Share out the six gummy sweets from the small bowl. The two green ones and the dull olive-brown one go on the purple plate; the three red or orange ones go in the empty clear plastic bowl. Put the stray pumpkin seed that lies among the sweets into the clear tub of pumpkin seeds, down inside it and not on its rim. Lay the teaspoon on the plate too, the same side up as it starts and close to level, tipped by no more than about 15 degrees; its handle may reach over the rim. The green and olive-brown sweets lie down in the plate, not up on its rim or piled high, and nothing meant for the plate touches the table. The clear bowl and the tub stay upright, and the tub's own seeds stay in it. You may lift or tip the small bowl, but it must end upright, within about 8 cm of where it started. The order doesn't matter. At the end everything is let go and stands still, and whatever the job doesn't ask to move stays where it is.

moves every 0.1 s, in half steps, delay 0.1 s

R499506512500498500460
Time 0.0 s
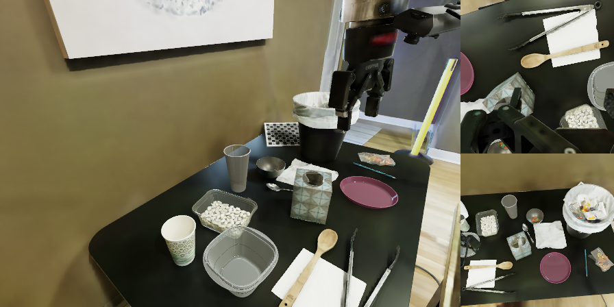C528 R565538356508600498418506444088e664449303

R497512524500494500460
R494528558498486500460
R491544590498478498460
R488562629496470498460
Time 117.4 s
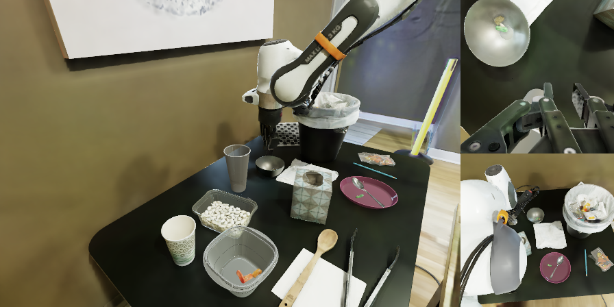C528 R537592441501599514516513402028e611467364

R514596656498512500500
R506612633498510500500
R495616590496506502500
R486614559
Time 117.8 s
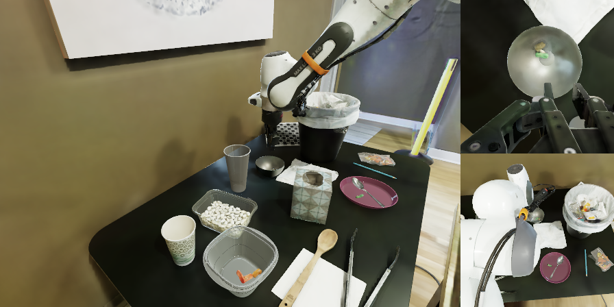C528 R541601459503599515510515402028e608476373

R480596534
R479580524
R484560518
R486548517
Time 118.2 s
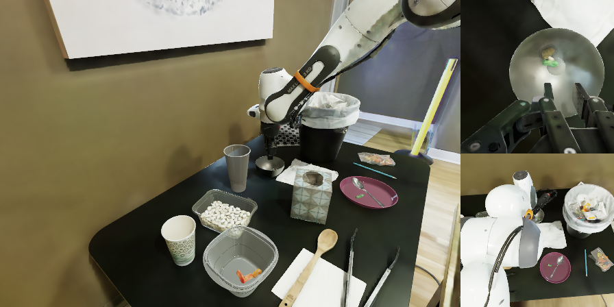C528 R541613463504599515509514401028e605485379

R488538515
R489534513
R491530513
R491530511
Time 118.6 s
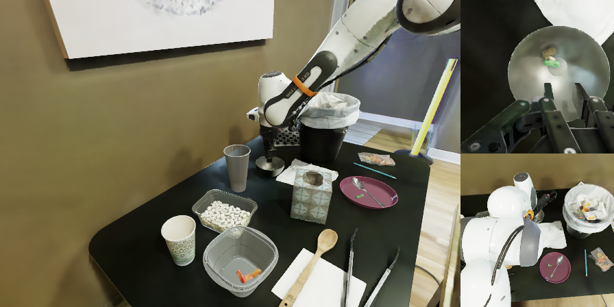C528 R541616464504599515509514401028e604487380

R491528511
R493526511
R493524511
R493524511
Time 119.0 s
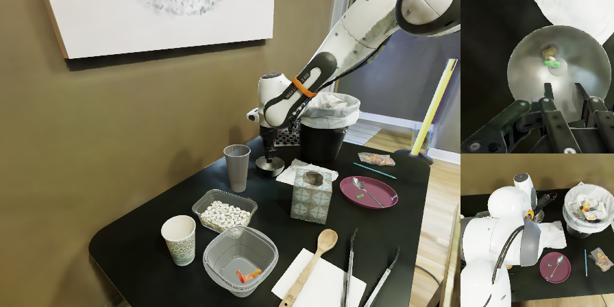C528 R540617464504599515509514401028e604488380

R493522509
R493516507
R496510504
R496502502
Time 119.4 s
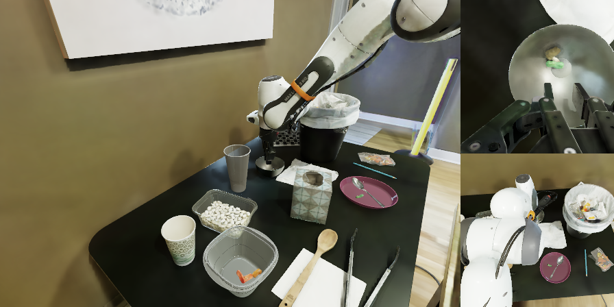C528 R540619465503599514509514401028e603490381

R496496498
R496494496
R499496494
R501496494
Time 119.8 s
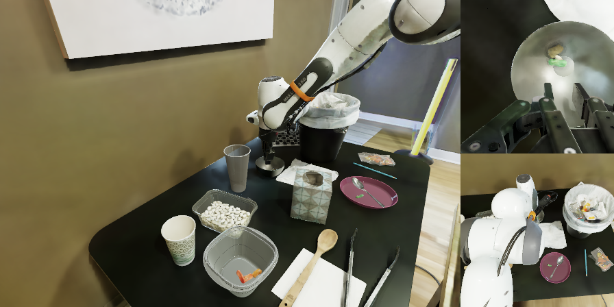C528 R539620466502599514509514401028e603491382

R503498494
R504498496
R504498496
R504498496
R504498496
R505498494
R508508497
R514518497500502500500
R522534500
R526548503500504500500
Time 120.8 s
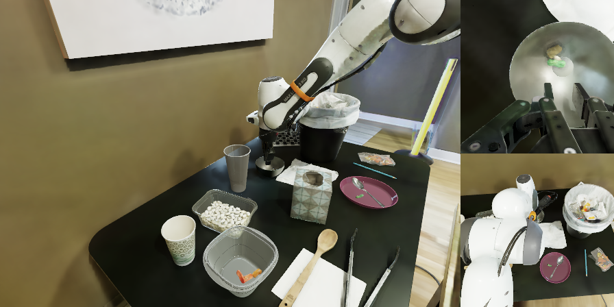C528 R540620465502599513509513401028e604491382

R521552506
R515552510
R507544511
R501536512
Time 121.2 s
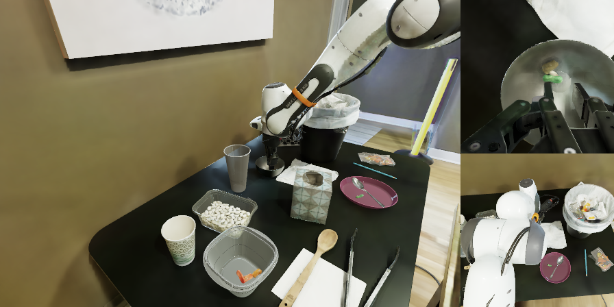C528 R544626465503599512508512401028e604493383

R497528514
R494524515
R492520515
R492518517
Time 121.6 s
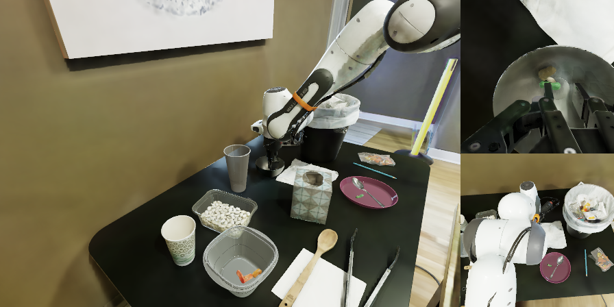C528 R544630464503599511508511401028e604495384

R492516517
R492514519506502501500
R494512519506502501500
R494512517
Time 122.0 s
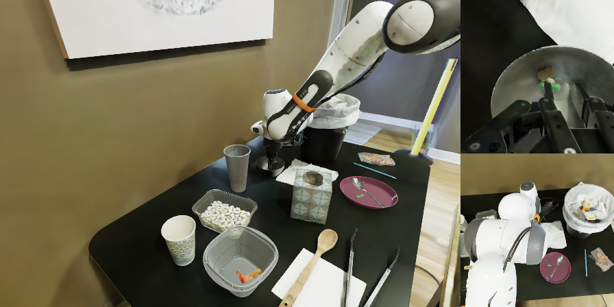C528 R544630464502599511508511401028e604496385

R494512517
R494510517
R494510515
R495508512
R495504506
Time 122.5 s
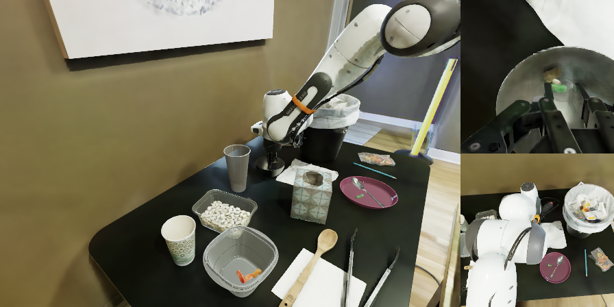C528 R544632466502599513507513401028e603497385

hold
hold
hold
R504498500
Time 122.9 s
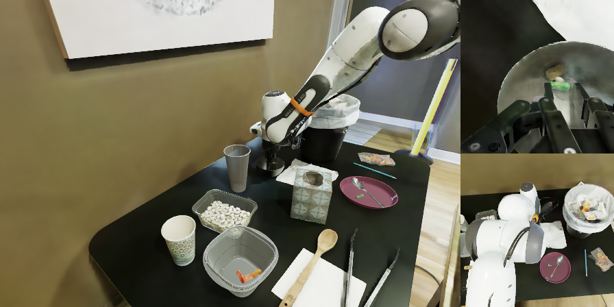C528 R543632467502599514507514401028e602498385

R504498498
R504498498
R502498498
R502498498
R502498498
R502498498
R502502498
R500504498
R500508500
R500510500
R500514500
R500514500
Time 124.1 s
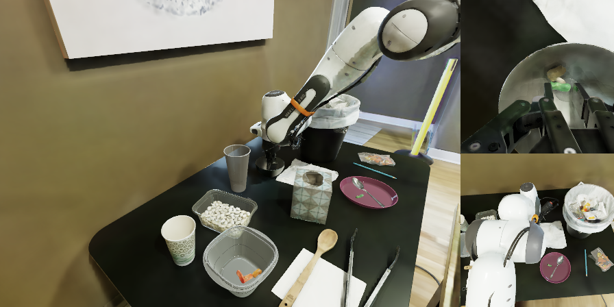C528 R543632467502599514507514401028e602498385

R498512502
R498510504
R498506504
R495506506
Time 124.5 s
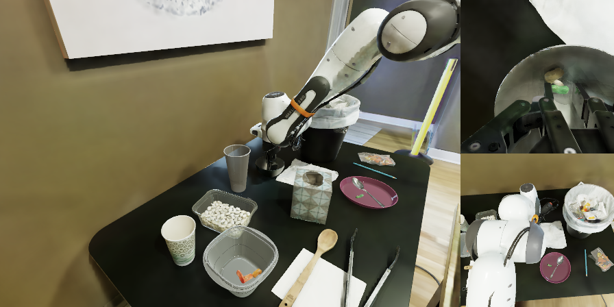C528 R544633466503599514507513401028e602499385

R495506506500500502472
R495506506500500502472
R498504504500500502475
R498506502500500502484
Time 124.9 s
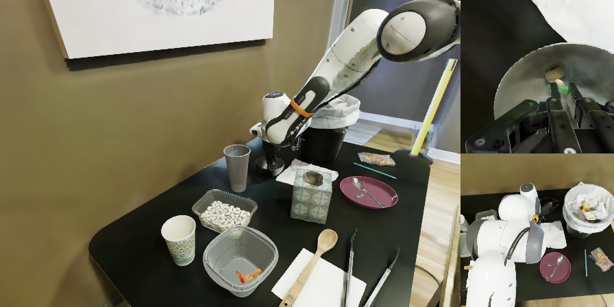C528 R543633467502599514507514401010e602499385

R500508498498500502495
R500506498
R500506496
R500506496
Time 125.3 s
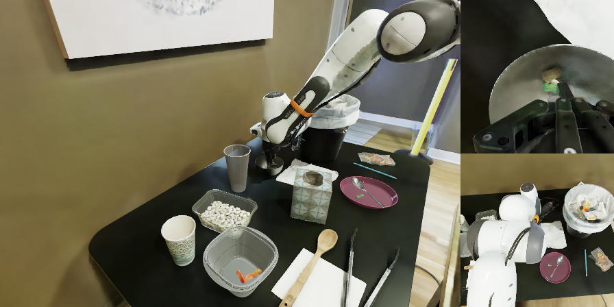C528 R543633467502599514506514401000e602499385

R500506496
R500506496
R500506496
R500506496
R500506496
R500506496
R500506496
R500506496
R500506496
R500506496
R500506496
R500506496
R500506496
R500506498
R500506498
R500506498
R500506496
R500494496
R499484494
R499466490498490498518
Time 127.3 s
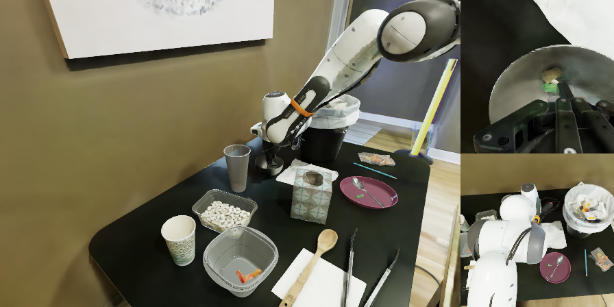C528 R543633467502599514506513401000e603499385

R499446488498480496518
R500440484493452491515
R504436482489428487505
R510438481486404484500
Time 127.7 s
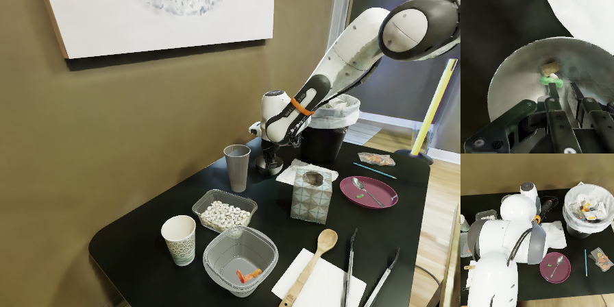C528 R542632467501599513519513403018e604499386

R512442485484388484500
R512448485484382484500
R512452485483380486500
R508456485485392488500
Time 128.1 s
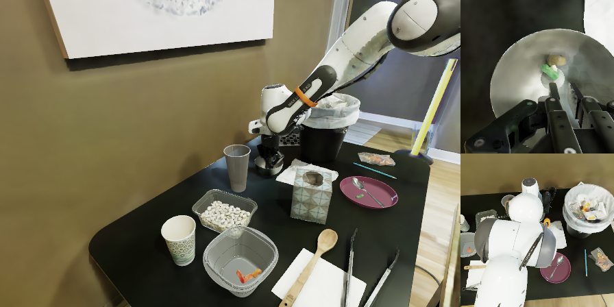C528 R542627466502600507567504426018e609497389

R505460486485402490500
R503466486489422491500
R501472488491438493500
R499478490493454493500
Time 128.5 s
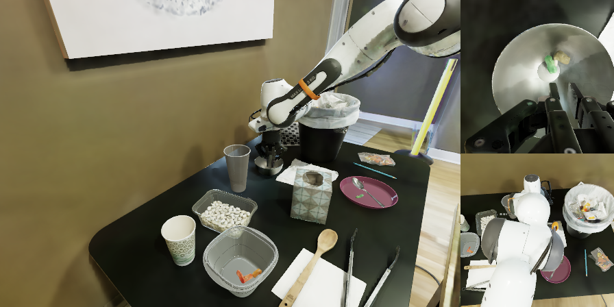C528 R543624465503600501594498467018e614497391

R499482490492466495500
R499482492494476495500
R499482492496482496500
R501482492496486496500
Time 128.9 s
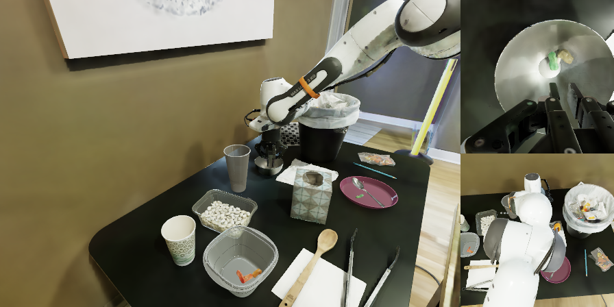C528 R543623464503600500598497479018e614497392

R501482490496488496500
R501482490496492496500
R501482492499494494500
R499484492498496496500
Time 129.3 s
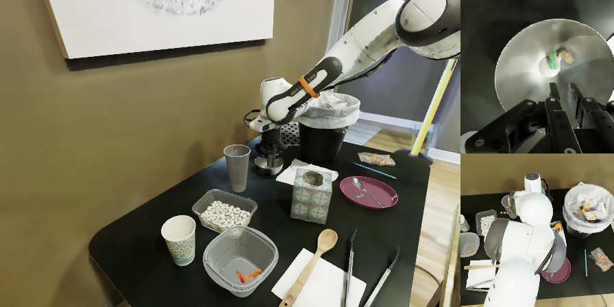C528 R543623464503600499598497482018e615497392

R501486494
R502490496
R502492496
R502494498
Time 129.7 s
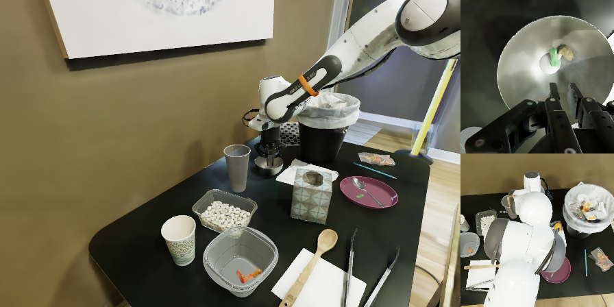C528 R543622464504600498599495484018e614497392

R502496498
R504498498
R504500498
R506500499
